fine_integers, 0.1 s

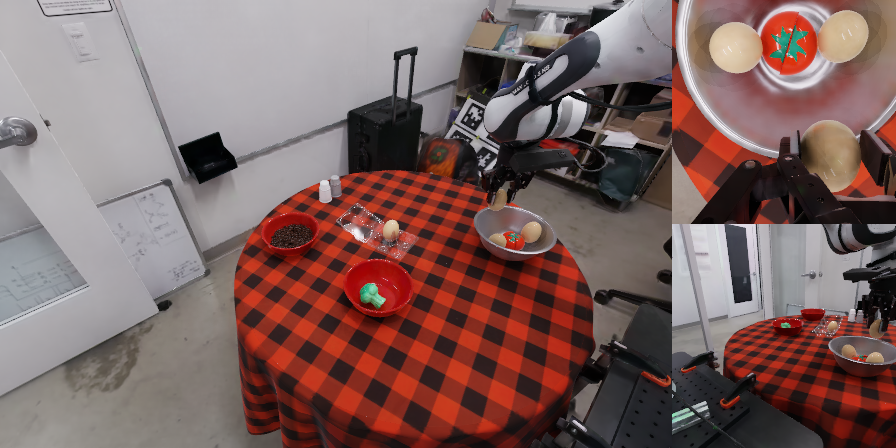R 551 -308 124, 0 0 -100, 58 82 0, 44. Camera 295 494 651, 59 -51 -63, -67 -74 -4
55099,-30837,12426,-9493,-29907,-52,4417

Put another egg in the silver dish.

52876,-32124,13426,-9431,-29900,-44,426
